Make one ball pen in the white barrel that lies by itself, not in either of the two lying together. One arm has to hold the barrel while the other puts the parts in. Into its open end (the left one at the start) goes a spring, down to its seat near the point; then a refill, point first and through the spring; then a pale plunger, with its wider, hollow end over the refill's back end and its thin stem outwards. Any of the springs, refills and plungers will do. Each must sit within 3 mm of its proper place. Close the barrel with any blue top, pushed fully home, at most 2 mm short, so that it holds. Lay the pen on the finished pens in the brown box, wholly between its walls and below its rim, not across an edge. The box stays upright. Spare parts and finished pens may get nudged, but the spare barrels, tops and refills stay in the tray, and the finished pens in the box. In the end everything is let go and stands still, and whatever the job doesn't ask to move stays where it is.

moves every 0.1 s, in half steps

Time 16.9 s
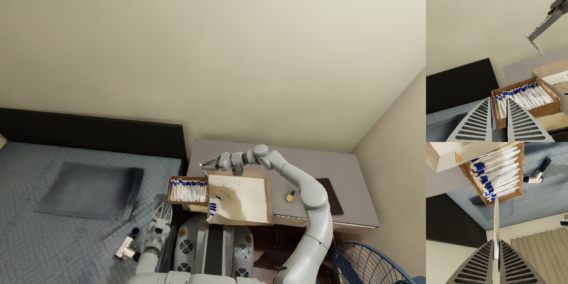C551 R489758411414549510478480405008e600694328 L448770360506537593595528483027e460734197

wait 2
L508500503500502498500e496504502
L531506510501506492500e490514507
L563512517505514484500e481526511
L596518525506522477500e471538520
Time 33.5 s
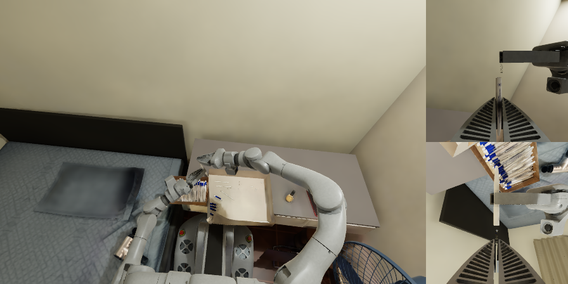C551 R484745415423553534456493410003e604674323 L495764410578480559545451425009e408762278

R496492500
R498494500
hold
hold
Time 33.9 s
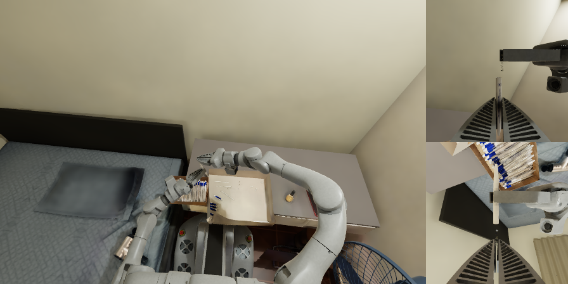C551 R483745415422553534456493410003e604674323 L495764410578480559545451425009e408762278

hold
R498504502
R496510502
R494514504
R494510502
R498508500
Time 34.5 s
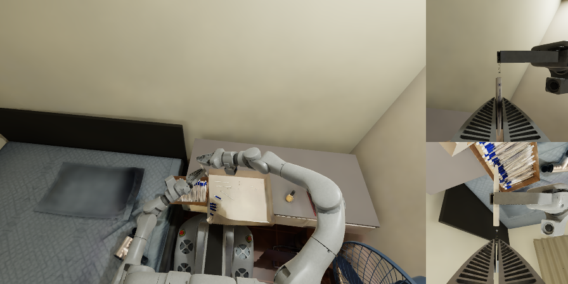C551 R483746415422553534456493410003e603675324 L495764410578480559545451425009e408762278

R502510500
R504512498
R506514498
R506514498
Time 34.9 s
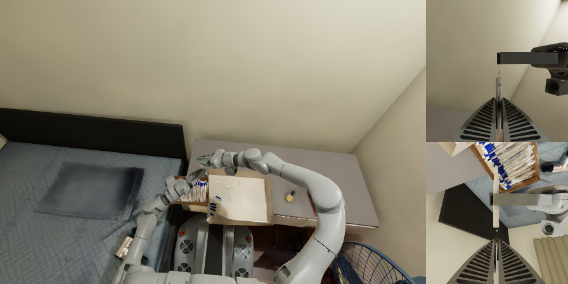C551 R483747415422553534456493410003e604675324 L495764410578480559545451425009e408762278

R506514498
R506514498
R506514498
R504514498
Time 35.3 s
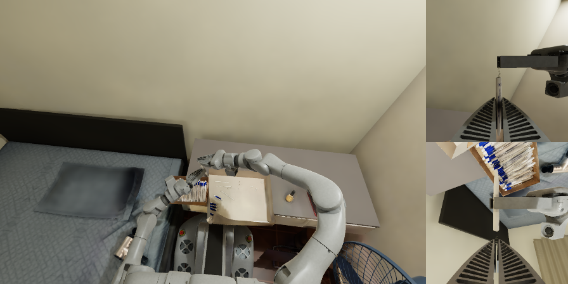C551 R484748415422553534456493410003e604676323 L495764410578480559545451425009e408762278

R504514498
R506514498
R506512498
R506512498
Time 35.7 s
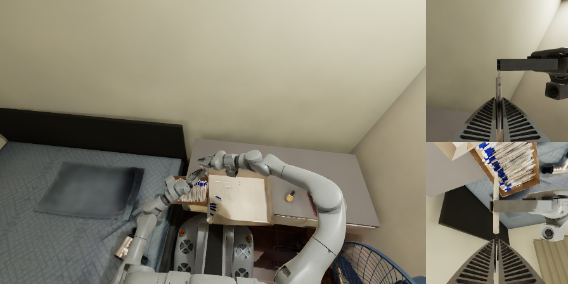C551 R484749414422553534456493410003e605676323 L495764410578480559545451425009e408762278

R506514498
R506514498
R504512498
R502508500
